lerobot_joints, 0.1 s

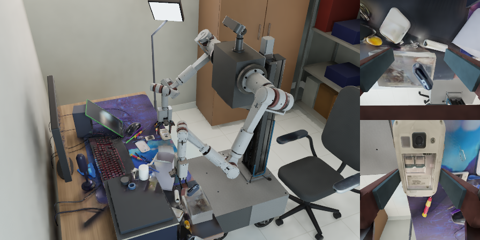R joints 141 -88 -131 -89 35 128 -37, 393 -125 51, 1 -8 -100, 100 -5 2, 62. L joints -115 -85 103 -113 -12 133 -18, 484 407 110, 5 1 -100, 0 -100 -1, 78. Camera 867 1476 1287, -28 -78 -56, -94 34 0
{"right_j1.pos": 141.3, "right_j2.pos": -88.2, "right_j3.pos": -130.6, "right_j4.pos": -88.8, "right_j5.pos": 35.2, "right_j6.pos": 127.6, "right_j7.pos": -37.4, "right_grip.pos": 79, "left_j1.pos": -114.6, "left_j2.pos": -85.3, "left_j3.pos": 103.4, "left_j4.pos": -113.4, "left_j5.pos": -11.7, "left_j6.pos": 133.3, "left_j7.pos": -18.5, "left_grip.pos": 100}

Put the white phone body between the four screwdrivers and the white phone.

{"right_j1.pos": 142.6, "right_j2.pos": -90.0, "right_j3.pos": -129.8, "right_j4.pos": -84.6, "right_j5.pos": 34.7, "right_j6.pos": 125.3, "right_j7.pos": -29.8, "right_grip.pos": 61, "left_j1.pos": -114.6, "left_j2.pos": -85.3, "left_j3.pos": 103.4, "left_j4.pos": -113.4, "left_j5.pos": -11.7, "left_j6.pos": 133.3, "left_j7.pos": -18.5, "left_grip.pos": 100}
